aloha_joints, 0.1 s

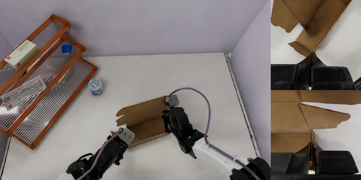R joints 27 92 40 10 8 7, 354 -150 44, 73 20 -65, 26 -96 -1, 8. L joints -51 74 36 -1 -11 -6, 235 53 90, 62 -48 -62, -63 -78 -3, 0. Camera 58 13 918, 46 -3 -89, -4 -100 1
[-0.894, 1.299, 0.627, -0.012, -0.200, -0.104, 0.00, 0.465, 1.610, 0.703, 0.179, 0.146, 0.130, 0.09]

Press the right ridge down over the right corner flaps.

[-0.901, 1.286, 0.595, 0.016, -0.153, -0.071, 0.00, 0.465, 1.610, 0.703, 0.179, 0.146, 0.130, 0.00]
